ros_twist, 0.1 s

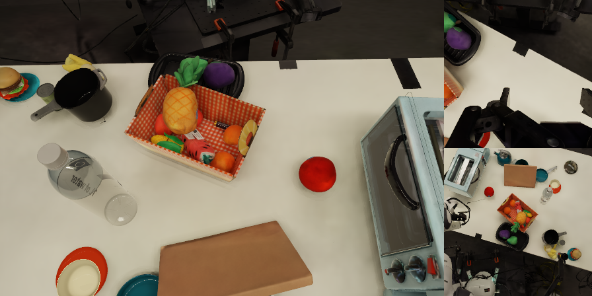R 401 80 322, -18 -9 -98, -11 99 -8, 87. Camera 806 -366 631, -42 16 -89, 38 92 -2

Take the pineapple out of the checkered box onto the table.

twist: {linear: {x: -0.006, y: -0.141, z: -0.013}, angular: {x: -0.01, y: -0.08, z: -0.35}}
gripper: {position: 0.088}
